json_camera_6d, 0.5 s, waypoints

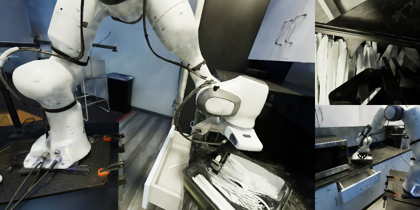R 222 245 476, -12 91 39, 73 -19 66, 8. Camera 431, 12 -91 -39
{"arm": {"position": [0.222, 0.245, 0.476], "rotation": [-0.678, -0.364, 0.638, 0.725, -0.192, 0.661], "gripper": 0.008}}

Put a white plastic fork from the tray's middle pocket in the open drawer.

{"arm": {"position": [0.220, 0.163, 0.454], "rotation": [-0.678, -0.365, 0.638, 0.725, -0.189, 0.662], "gripper": 0.000}}
